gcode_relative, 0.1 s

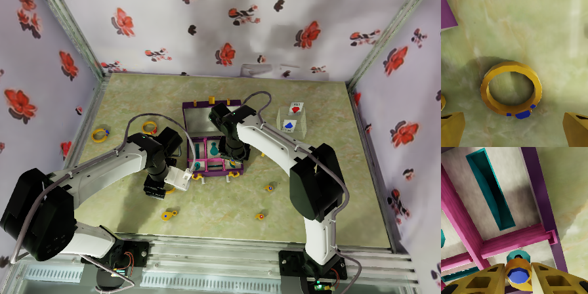R 316 -49 67, 3 0 -100, -19 -98 0, 18. L 222 180 50, -1 2 -100, -99 17 1, 77. Camera -21 -15 784, 47 2 -88, 6 -100 1

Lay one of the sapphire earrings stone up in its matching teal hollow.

T1 G91 G1 X-0.3 Y0.1 Z-0.5 A0.0 B0.0 C0.0 S12.1
T2 G91 G1 X0.0 Y0.0 Z0.0 A0.0 B0.0 C0.0 S78.0
